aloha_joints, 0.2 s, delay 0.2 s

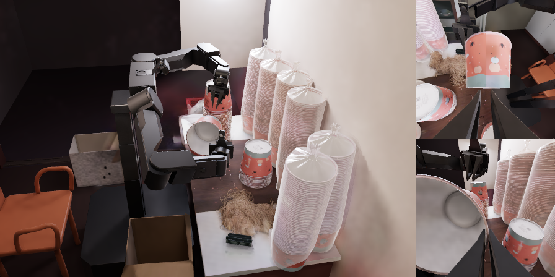R joints -27 77 44 -99 -55 55 -22, 328 -255 327, 23 97 -4, 97 -23 -1, 6. L joints 87 -26 -87 102 99 -30 -43, 319 -73 401, -31 -76 -57, -95 29 14, 15. Camera 80 -1607 1277, 11 82 -56, 99 -13 0
[1.524, -0.460, -1.511, 1.788, 1.724, -0.531, -0.758, 0.15, -0.470, 1.341, 0.772, -1.729, -0.962, 0.966, -0.391, 0.06]

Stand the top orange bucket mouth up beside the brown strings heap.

[1.599, -0.347, -1.576, 1.621, 1.762, -0.506, -0.901, 0.21, -0.562, 1.376, 0.834, -1.738, -1.088, 0.955, 0.004, 0.01]
